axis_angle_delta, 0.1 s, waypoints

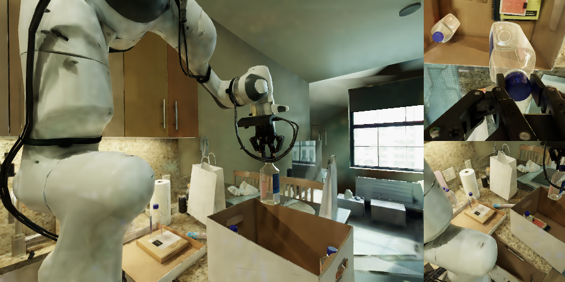R 566 -132 475, 19 -3 -98, 16 99 0, 30. Camera -105 -348 547, 81 59 0, 59 -81 -2

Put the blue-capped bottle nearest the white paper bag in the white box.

position: 2.6 -7.4 -0.5; rotation: -0.09 -0.13 -0.99 4.5; gripper: 0.0
